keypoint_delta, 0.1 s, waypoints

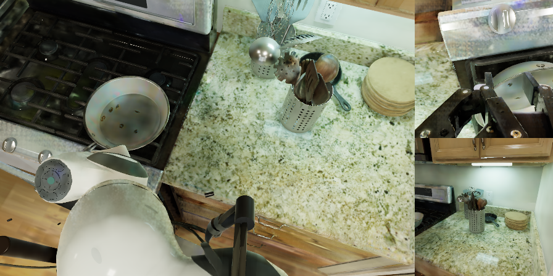R -237 819 295, 4 92 40, -90 -14 40, 40. Camera 964, 0 91 42, 100 0 0

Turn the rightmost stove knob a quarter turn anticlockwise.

R480534499499501493506506488
